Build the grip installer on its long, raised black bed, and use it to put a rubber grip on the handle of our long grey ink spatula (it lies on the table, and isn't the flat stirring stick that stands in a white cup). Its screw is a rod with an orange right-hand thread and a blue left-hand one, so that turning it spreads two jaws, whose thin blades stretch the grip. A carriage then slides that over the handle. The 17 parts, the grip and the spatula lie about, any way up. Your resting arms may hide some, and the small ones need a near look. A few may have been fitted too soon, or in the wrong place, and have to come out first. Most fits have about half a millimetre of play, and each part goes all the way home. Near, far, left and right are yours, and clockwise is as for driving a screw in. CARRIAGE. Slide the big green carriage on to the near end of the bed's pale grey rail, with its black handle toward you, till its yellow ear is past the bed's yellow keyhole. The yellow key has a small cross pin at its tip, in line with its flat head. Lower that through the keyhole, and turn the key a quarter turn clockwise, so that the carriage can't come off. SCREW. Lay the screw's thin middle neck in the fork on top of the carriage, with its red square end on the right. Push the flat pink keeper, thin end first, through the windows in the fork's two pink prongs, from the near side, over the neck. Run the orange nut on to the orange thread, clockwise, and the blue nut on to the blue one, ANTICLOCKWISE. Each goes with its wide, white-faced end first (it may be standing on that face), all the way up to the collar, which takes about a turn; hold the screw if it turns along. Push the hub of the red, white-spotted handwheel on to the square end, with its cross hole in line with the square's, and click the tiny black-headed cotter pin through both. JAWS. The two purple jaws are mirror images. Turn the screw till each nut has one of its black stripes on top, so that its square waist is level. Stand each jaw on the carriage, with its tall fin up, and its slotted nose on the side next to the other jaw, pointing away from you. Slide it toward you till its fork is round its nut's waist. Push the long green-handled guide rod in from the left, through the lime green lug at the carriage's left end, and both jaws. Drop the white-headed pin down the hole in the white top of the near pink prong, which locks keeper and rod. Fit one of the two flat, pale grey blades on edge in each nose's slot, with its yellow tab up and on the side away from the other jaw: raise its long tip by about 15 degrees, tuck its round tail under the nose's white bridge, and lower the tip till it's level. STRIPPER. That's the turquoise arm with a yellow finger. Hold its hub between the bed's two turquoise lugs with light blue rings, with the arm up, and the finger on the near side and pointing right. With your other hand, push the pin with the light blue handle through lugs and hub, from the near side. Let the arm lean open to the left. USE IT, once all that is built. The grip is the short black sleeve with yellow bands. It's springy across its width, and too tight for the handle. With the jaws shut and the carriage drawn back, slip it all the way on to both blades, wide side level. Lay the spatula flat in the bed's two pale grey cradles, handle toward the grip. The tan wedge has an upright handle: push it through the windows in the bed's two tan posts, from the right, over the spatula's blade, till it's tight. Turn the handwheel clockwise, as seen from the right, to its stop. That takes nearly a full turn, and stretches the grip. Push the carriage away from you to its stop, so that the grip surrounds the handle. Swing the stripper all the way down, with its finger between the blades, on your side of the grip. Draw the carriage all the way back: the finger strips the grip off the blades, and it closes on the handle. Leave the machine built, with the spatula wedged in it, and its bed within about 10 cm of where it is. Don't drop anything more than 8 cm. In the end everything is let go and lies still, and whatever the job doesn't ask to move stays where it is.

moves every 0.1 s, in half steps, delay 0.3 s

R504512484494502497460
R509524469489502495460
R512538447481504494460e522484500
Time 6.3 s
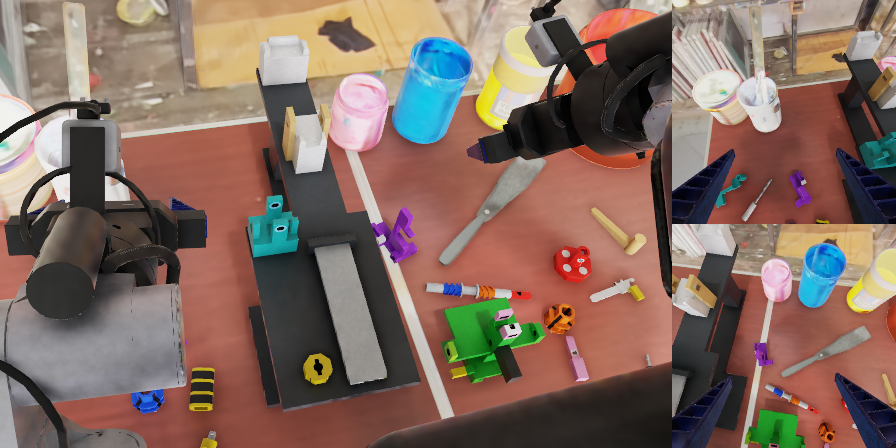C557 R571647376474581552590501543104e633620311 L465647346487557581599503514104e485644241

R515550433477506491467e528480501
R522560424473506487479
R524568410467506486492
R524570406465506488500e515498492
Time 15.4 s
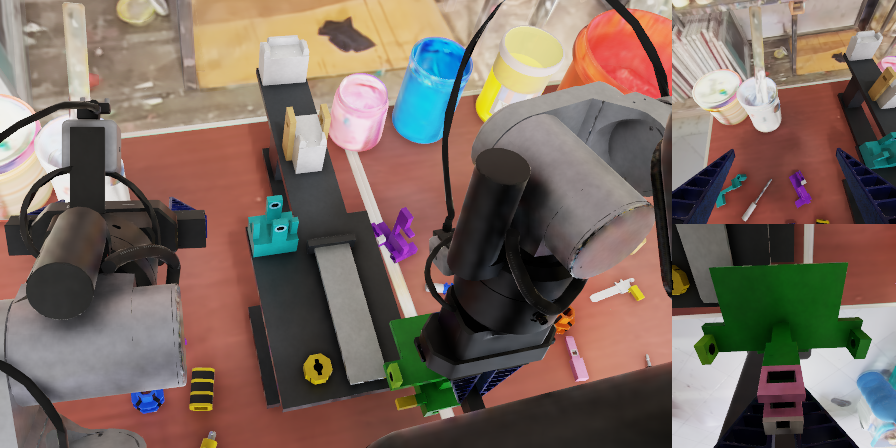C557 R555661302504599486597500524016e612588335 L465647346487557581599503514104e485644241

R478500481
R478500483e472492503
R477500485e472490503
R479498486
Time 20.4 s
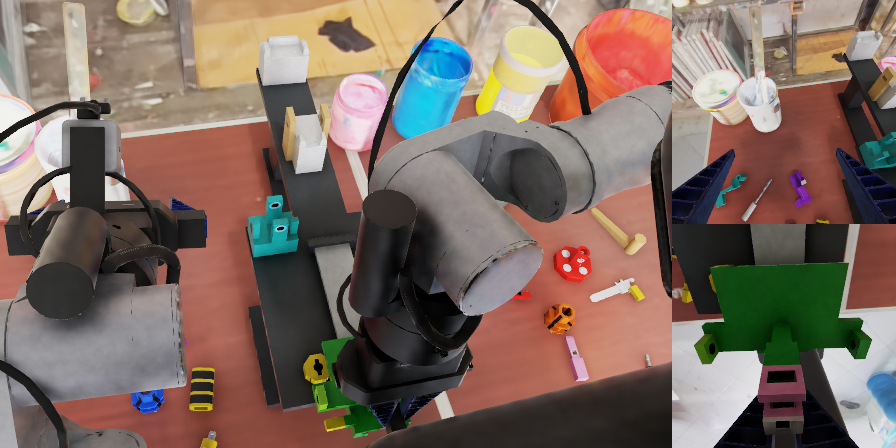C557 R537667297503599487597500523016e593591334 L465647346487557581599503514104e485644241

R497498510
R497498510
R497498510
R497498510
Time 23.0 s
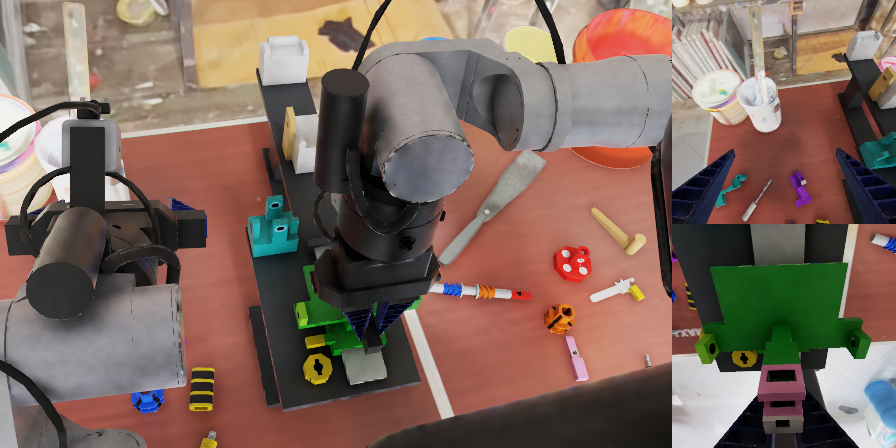C557 R532667320503599487597500523016e592589335 L465647346487557581599503514104e485644241

R493500529
R493500523
R496500516
R499498510
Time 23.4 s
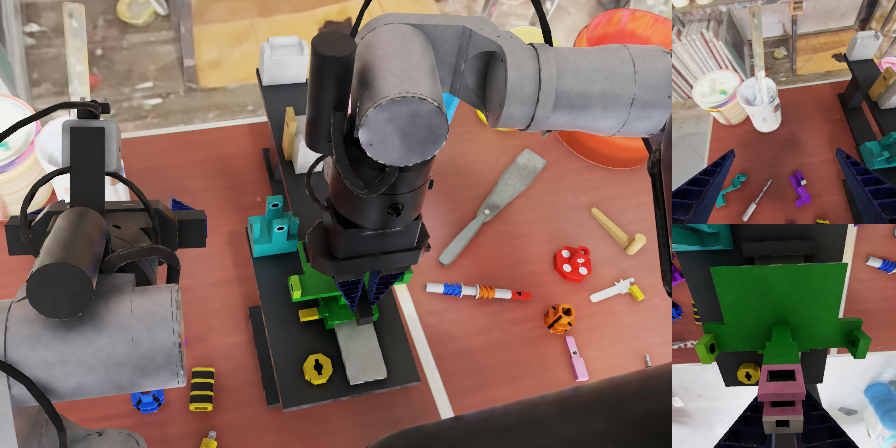C557 R530667329503599487597500523016e589588334 L465647346487557581599503514104e485644241

R499498506
hold
hold
hold
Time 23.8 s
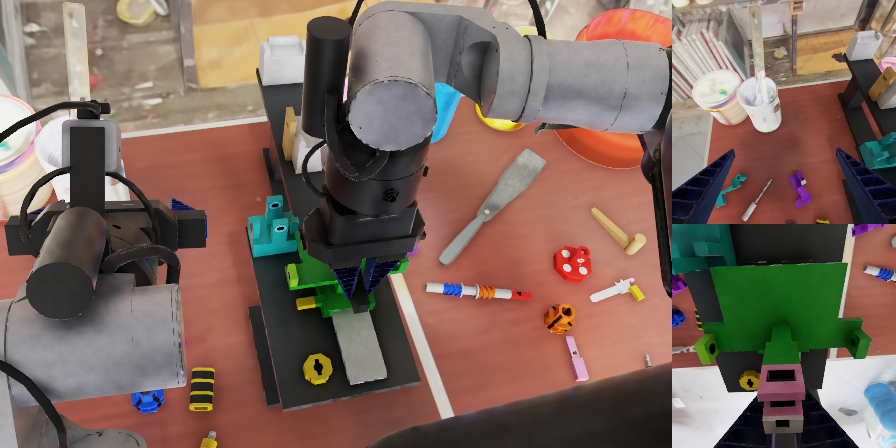C557 R529667332503599487597500523016e588588334 L465647346487557581599503514104e485644241

R500500502500502500514 L506516487502502500460
R500500502500502500510 L511530473504506498460
R500500500500500500507 L519554452506508497460e492488386
L520566442508510499462e487472360
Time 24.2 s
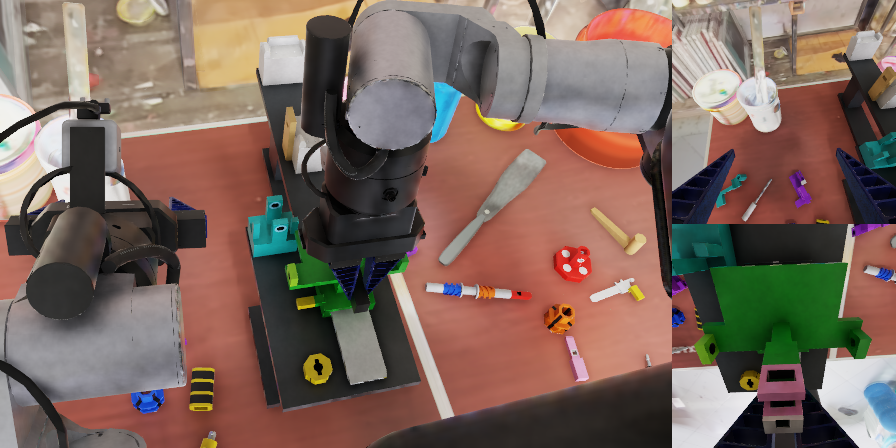C557 R529667332503599487597500522016e588588334 L465647346487556582599504513097e484644238

R502494500 L527590422508514499474
R502484502 L529596417510514497490
R498464504 L528606409508514497500
R497450506 L530602411508514497500e450420404
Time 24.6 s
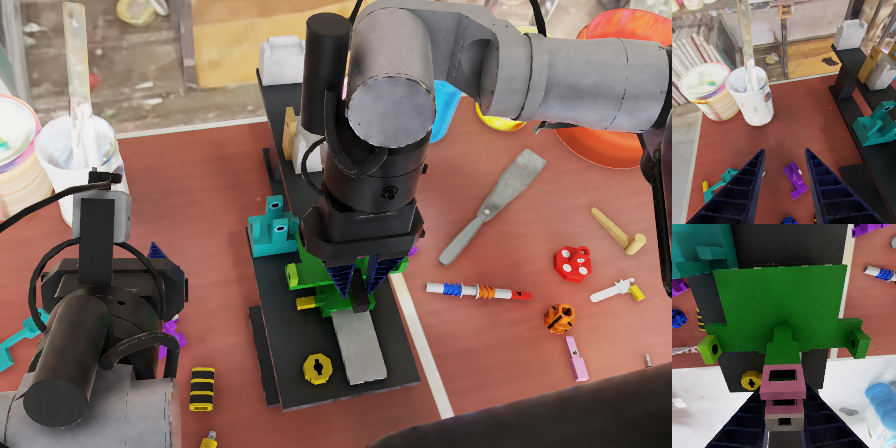C557 R529666332503599487598500522025e588587334 L469657337494550586600502506038e484640217

R509428509493516513500 L528606409508514497500
R525412513485530527500 L532604409508516497500
R565428529480542540500 L532608407508516499500
R597448537475550548500 L534604411510516499500
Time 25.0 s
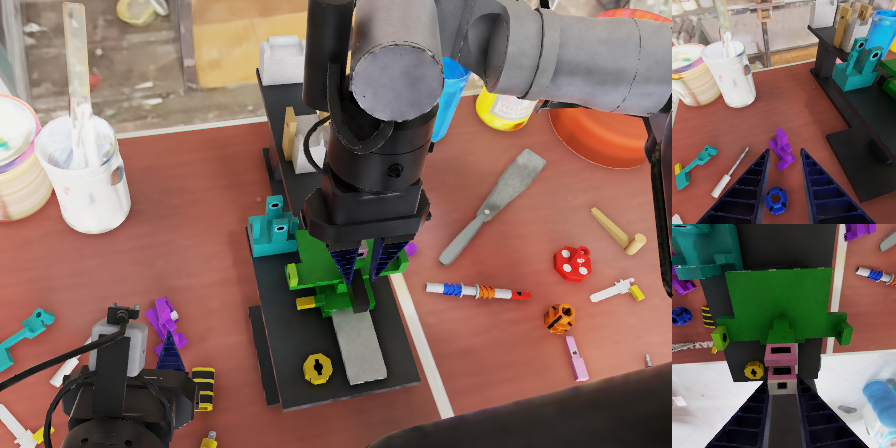C557 R529658333501599486598502520025e592584335 L475675320504540591600500495033e479627195

R620466543473554547500 L531594421508516499500
R618470543472554549500 L528586427506514499500
R608470542475550544500 L520568442506512499500
R598468539476546538500 L517558452506510501500
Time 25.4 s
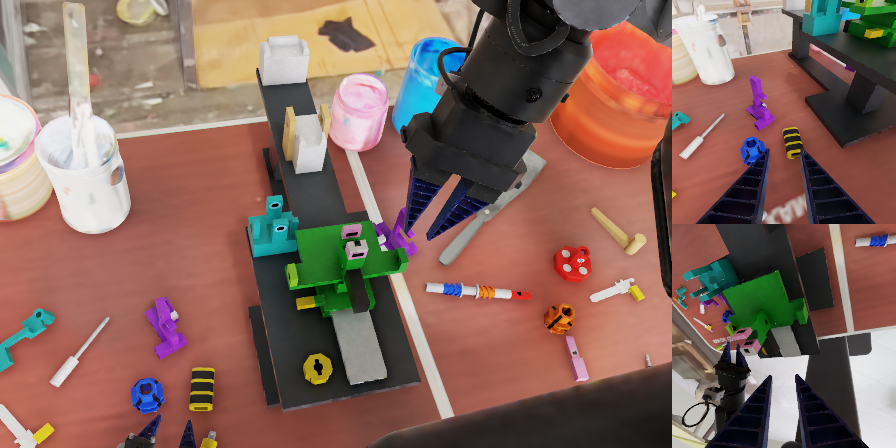C557 R544643340466591476594532485025e624583332 L482695303515532594599500485033e462619197

R577468533481538530500 L511538469504506500500
R567474529485532525500 L508528479502504500500
R542480519490522517500 L503512492
R531490513493516511500 L502506498
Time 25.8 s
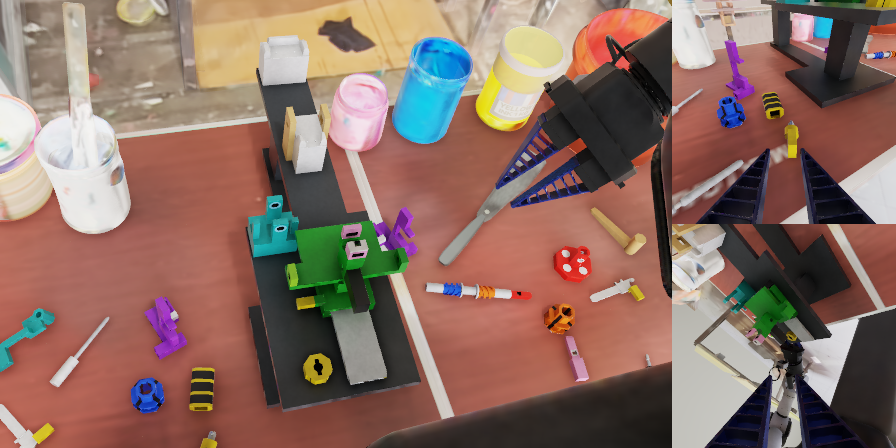C557 R563636347434572477572551453025e651583318 L486707293522527594597500477033e462624203

R513494506497506506500
R506502503
hold
hold
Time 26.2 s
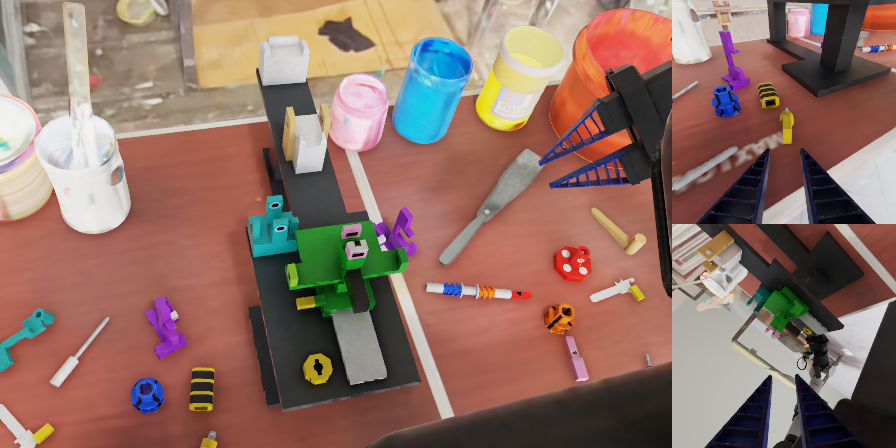C557 R573632351422560484555555437025e659582309 L486710290523526594597500476033e464626205

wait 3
L505502513
L509504527500496500500
L510506535
L508506537
L503506530
